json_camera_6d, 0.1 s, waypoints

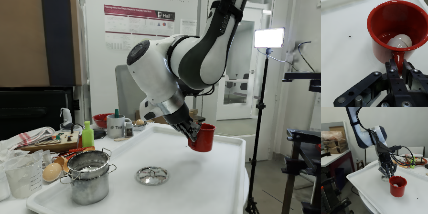R 102 100 637, 46 65 61, 70 16 -69, 13. Camera 323, 1 -98 -20
{"arm": {"position": [0.102, 0.100, 0.637], "rotation": [0.548, -0.745, 0.381, 0.701, 0.161, -0.694], "gripper": 0.013}}

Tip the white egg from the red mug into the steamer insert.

{"arm": {"position": [0.073, 0.069, 0.598], "rotation": [0.551, -0.706, 0.445, 0.712, 0.120, -0.691], "gripper": 0.000}}
